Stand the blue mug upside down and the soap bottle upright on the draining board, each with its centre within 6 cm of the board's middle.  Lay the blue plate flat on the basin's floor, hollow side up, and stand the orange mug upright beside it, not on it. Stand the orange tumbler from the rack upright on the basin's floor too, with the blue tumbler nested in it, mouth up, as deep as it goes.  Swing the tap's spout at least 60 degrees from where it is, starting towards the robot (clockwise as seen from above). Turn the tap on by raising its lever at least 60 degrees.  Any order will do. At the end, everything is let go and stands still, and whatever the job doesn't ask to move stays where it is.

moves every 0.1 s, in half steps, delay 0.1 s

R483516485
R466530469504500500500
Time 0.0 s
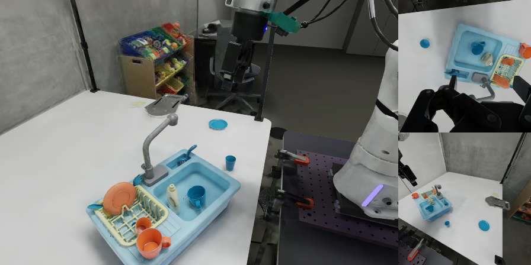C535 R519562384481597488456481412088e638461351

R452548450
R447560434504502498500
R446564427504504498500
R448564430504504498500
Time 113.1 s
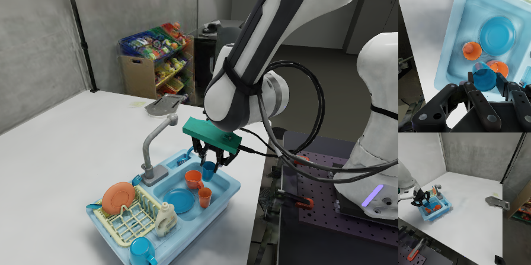C535 R506619375484599500412486545041e575466344

R485512459500520502490
R490508471500514500490
R498510480498512500490
R501512486498508500490
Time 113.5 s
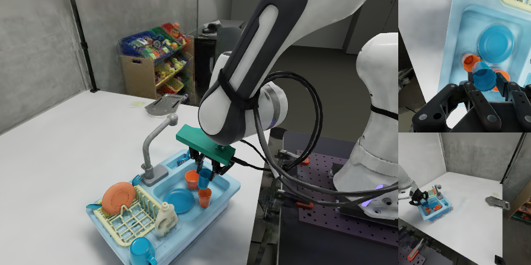C535 R503621369483598502416484552041e573468338

R503514486498508500490
R503516488
R503516490
R502514494
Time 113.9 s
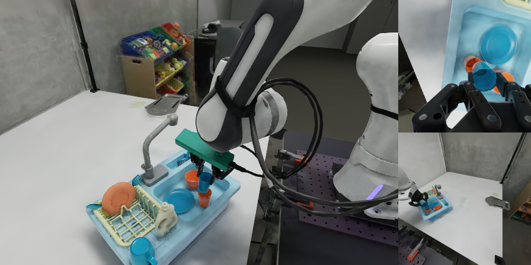C535 R503624368483599503418484555041e571470336

R500508496
R500502496
R498498496
R498496494
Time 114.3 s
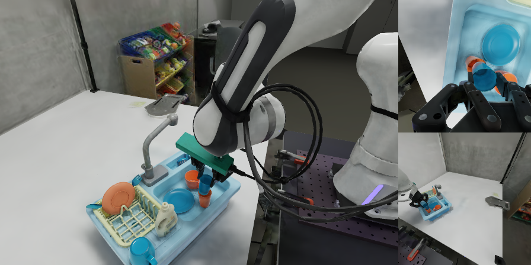C535 R504626368483599503418484555041e569471335

R500496494
R500496494
R500496494
R500496494
R500496496
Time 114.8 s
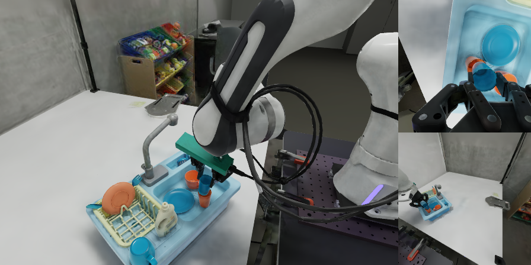C535 R503626368483599503418484555041e569471335

R500496496
R500496496
R500496496
R500496496
R502496496
R502496496
R504498498
R506500498
R506502498
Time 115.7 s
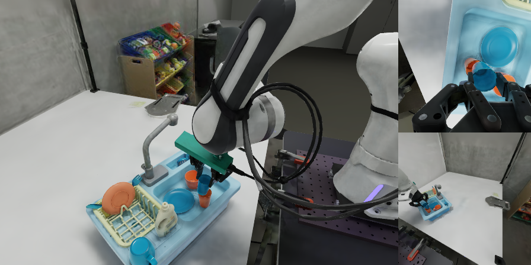C535 R503625367482598502418484555041e570471336

R506502500
R504502500
hold
hold
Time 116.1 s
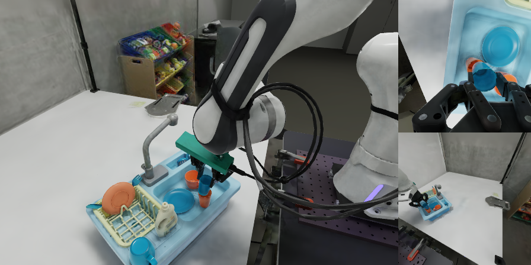C535 R504625367483599502418485555041e570471336

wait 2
R500502500
R500504502
R502506500
R502510500
R502512500
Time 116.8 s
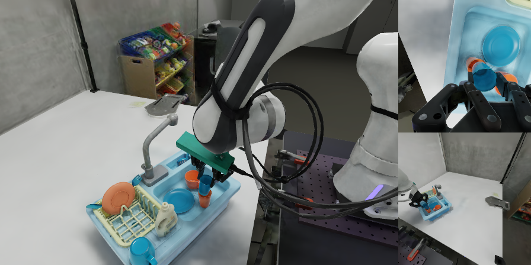C535 R504625367483599502418485555041e570471336

R502514500
R498518502501500492490
R496520504499500486490
R492524505500502480490
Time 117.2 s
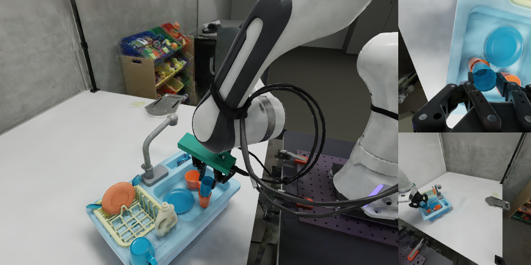C535 R505626366484599500417487555041e569471336

R489526511502504476490
R485528513504504474490
R483530513506502472490
R483528513508502477490
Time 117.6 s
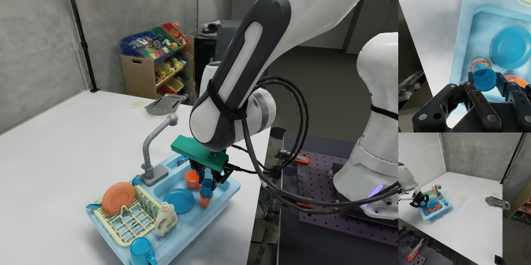C535 R505628366495600495416498554041e568472336

R485530513509502483490
R487530513511504489490
R489526511511502493490
R491526511510502495490
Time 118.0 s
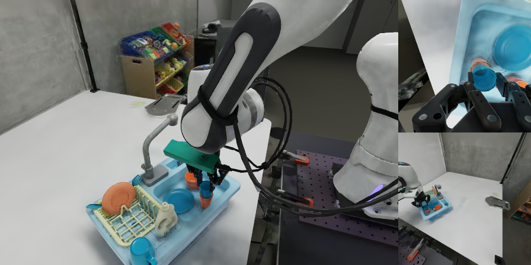C535 R504630366502600494416504554041e565475333

R491526509508502497490
R491528507508502497490
R490530505508504497490
R490530505506504498490
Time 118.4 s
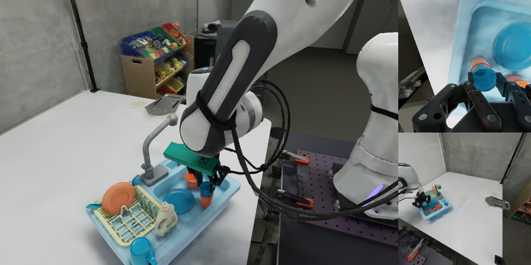C535 R504632367503600496416505554041e564477332

R490530505506504498490
R489532507506504498490
R487530509506502498490
R500500500500500500490
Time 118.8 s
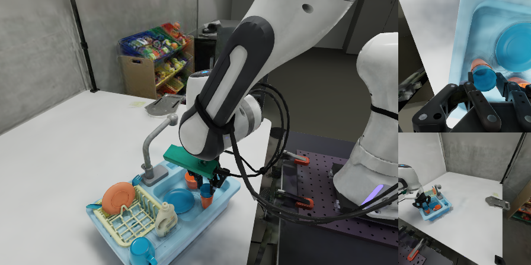C535 R504633366503600495417505555041e563478331

hold
hold
hold
hold
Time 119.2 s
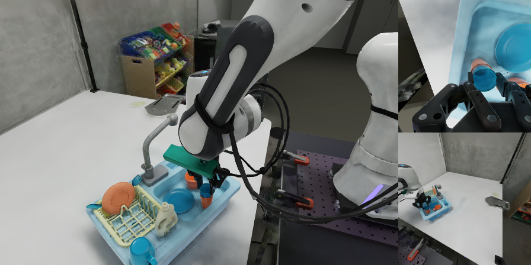C535 R504633366503600495416505555041e563478332

R500500500500502500514
R500500500500502500513
R500500500500502500513
R500500500500502500508
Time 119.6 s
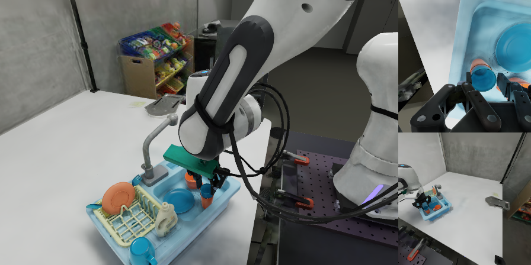C535 R504633366503600495416505555050e563478332

hold
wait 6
R508474501500498500500
R518446501500494500500
R505420506502480500500
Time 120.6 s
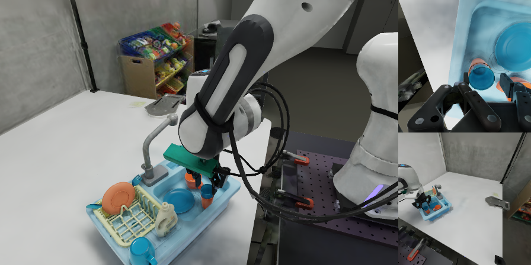C535 R504632367503600495417505555054e564477332

R493402507500466502500
R477402508498456502492
R469406512498450502492
R467412515498446502490
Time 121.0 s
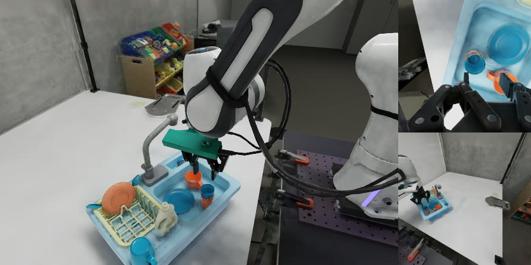C535 R503620369503600497409504542049e572470336

R460414519500442502500
R454414518500442504494
R450414520500440504500
R448416522500440504492
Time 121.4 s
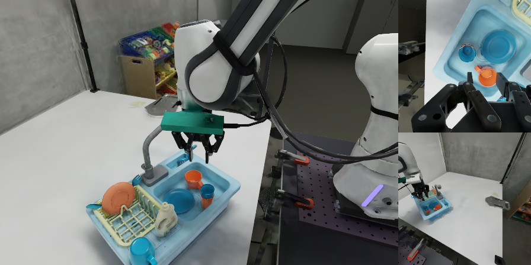C535 R498608373504600497402504517041e578465343

R446416524502440504500
R444418526502440504492
R442422527502440504500
R437426531504440502492
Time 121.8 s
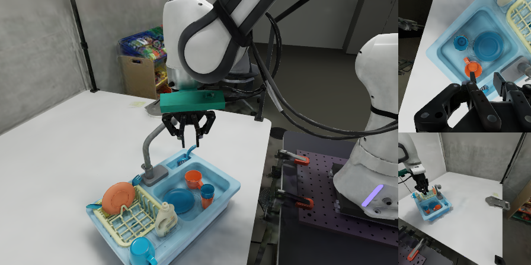C535 R492598376503600497401502489033e581462349

R435432537504440502495
R430440543506440502491
R426448544506440502494
R418462548508440503489
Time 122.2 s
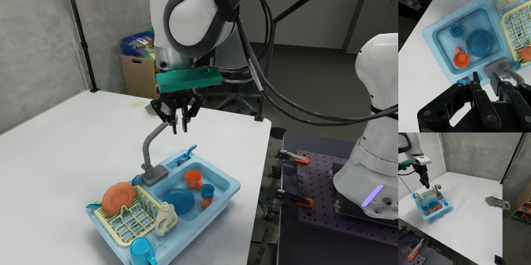C535 R485588380501600495407499463023e581462351

R412474551510440501494
R401494552510440501488
R395508554510442499493
R414518541510456497493
